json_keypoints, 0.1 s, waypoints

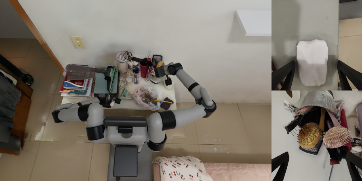R 509 -227 281, 57 7 -82, -31 94 -13, 90. L 328 195 12, -1 0 -100, -100 10 0, 66. Camera -176 -39 1235, 47 1 -88, 4 -100 1
{"right": {"points": [440.7, -235.2, 379.5, 526.0, -278.3, 288.6, 492.0, -175.1, 273.8]}, "left": {"points": [328.6, 195.5, 132.1, 285.1, 199.1, 12.3, 371.0, 190.9, 11.9]}}

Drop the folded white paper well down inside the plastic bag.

{"right": {"points": [441.0, -235.2, 379.1, 526.2, -278.6, 288.3, 492.5, -175.6, 273.3]}, "left": {"points": [330.7, 196.1, 133.0, 294.8, 200.5, 12.8, 367.7, 192.3, 13.1]}}
